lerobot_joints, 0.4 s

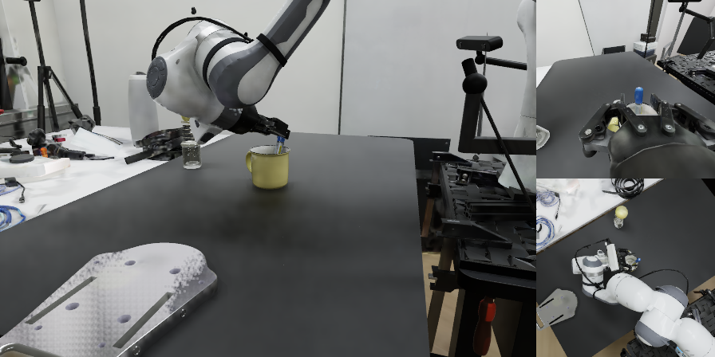R joints 17 52 7 -83 -47 78 -30, 551 22 123, -32 -87 -38, -94 35 -1, 61. Camera 255 865 283, 34 -90 -29, -94 -35 0
{"j1.pos": 17.3, "j2.pos": 51.6, "j3.pos": 7.2, "j4.pos": -82.8, "j5.pos": -47.0, "j6.pos": 78.5, "j7.pos": -29.9, "grip.pos": 69}

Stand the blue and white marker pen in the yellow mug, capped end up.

{"j1.pos": 20.4, "j2.pos": 50.0, "j3.pos": 7.6, "j4.pos": -75.6, "j5.pos": -46.2, "j6.pos": 70.0, "j7.pos": -34.4, "grip.pos": 100}
